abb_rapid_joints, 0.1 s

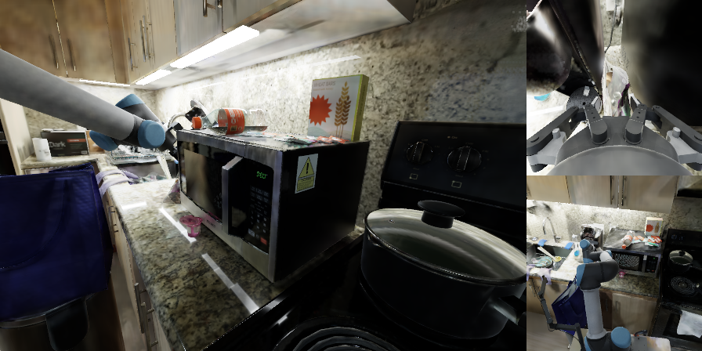R joints -162 -57 82 -148 -110 28, 741 296 142, 60 -17 -79, -28 -96 -1, 61. Camera 353 -462 337, 71 66 -26, 69 -73 4
MoveAbsJ [-161.7,-57.3,82.2,-147.9,-110.1,28.4], vmax, fine, tool0;
g_MoveTo 61.2;

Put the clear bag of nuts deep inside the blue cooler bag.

MoveAbsJ [-162.4,-56.5,79.4,-144.7,-109.3,28.1], vmax, fine, tool0;
g_MoveTo 61.1;
